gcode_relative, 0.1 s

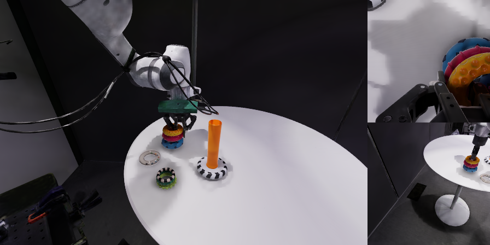R 644 15 51, 0 -2 -100, -62 79 -1, 29. Camera 252 -417 428, 60 64 -48, 72 -69 -2

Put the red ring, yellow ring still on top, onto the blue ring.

G91 G1 X-0.2 Y0.0 Z-0.7 A0.0 B0.0 C0.0 S0.2
